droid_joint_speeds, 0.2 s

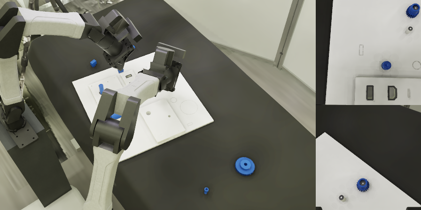R joints 29 126 93 -9 0 2, 495 31 57, 66 37 -65, 47 -88 -2, 26. L joints -9 102 73 -32 1 3, 395 188 76, 48 -9 -87, -20 -98 -1, 7. Camera -62 -598 1098, 37 45 -81, 78 -63 0

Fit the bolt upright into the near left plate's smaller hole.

[-0.10, -0.28, -0.37, -0.01, 0.06, 0.06, 0.62, 0.00, -0.01, 0.01, -0.01, 0.00, 0.00, 1.00]
